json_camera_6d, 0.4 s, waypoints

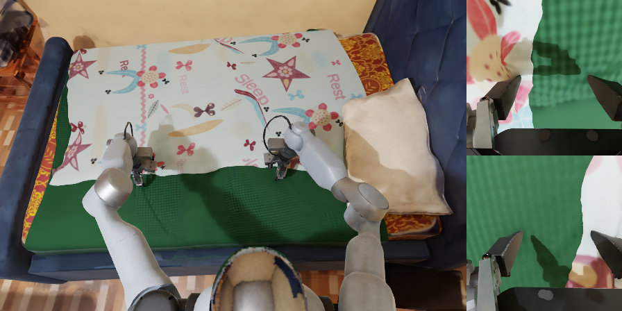R 184 71 1392, -16 48 86, -3 -87 48, 83. L -401 103 1431, 3 49 87, 2 87 -49, 83. Camera 1519, -8 -46 -89
{"right": {"position": [0.184, 0.071, 1.392], "rotation": [-0.986, -0.055, -0.157, -0.028, -0.874, 0.485], "gripper": 0.083}, "left": {"position": [-0.401, 0.103, 1.431], "rotation": [0.999, -0.032, -0.017, 0.020, 0.873, -0.487], "gripper": 0.083}}

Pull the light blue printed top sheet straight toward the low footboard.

{"right": {"position": [0.186, 0.075, 1.400], "rotation": [-0.987, -0.052, -0.151, -0.028, -0.874, 0.485], "gripper": 0.083}, "left": {"position": [-0.401, 0.103, 1.432], "rotation": [0.999, -0.032, -0.017, 0.020, 0.874, -0.485], "gripper": 0.084}}
